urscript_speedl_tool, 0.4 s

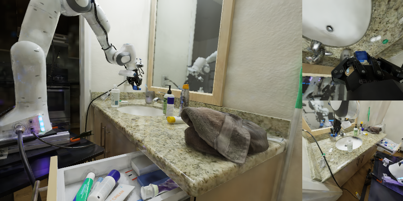R -120 74 1215, 15 90 40, -86 -8 50, 41. Camera 208, 1 14 99, 100 -6 0

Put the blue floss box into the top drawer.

speedl(in_tool([0.062, -0.047, -0.084, 0.00, 0.00, 0.00]), a=5)
rq_move(251)
